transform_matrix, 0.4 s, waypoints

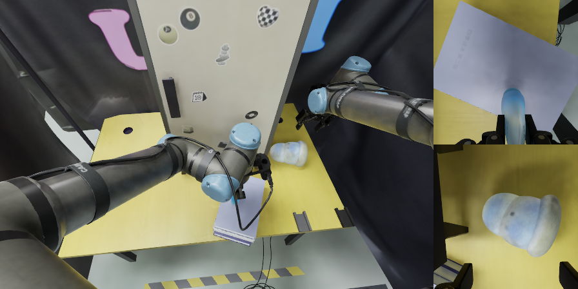R 641 -396 244, 1 21 -98, -2 -98 -21, 87. L 397 -50 222, -1 -1 -100, -100 -6 1, 22. Camera 76 49 915, 61 -6 -79, -10 -100 0
right matrix: 1.000 -0.020 0.007 0.641 -0.021 -0.978 0.209 -0.396 0.003 -0.209 -0.978 0.244; gripper: 0.087
left matrix: 0.057 -0.998 -0.005 0.397 -0.998 -0.057 -0.010 -0.050 0.009 0.006 -1.000 0.222; gripper: 0.022

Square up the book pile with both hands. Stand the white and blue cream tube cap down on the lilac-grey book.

right matrix: 1.000 -0.020 0.007 0.641 -0.021 -0.978 0.208 -0.395 0.003 -0.208 -0.978 0.244
left matrix: 0.056 -0.998 -0.005 0.402 -0.998 -0.055 -0.008 -0.081 0.008 0.005 -1.000 0.194; gripper: 0.000
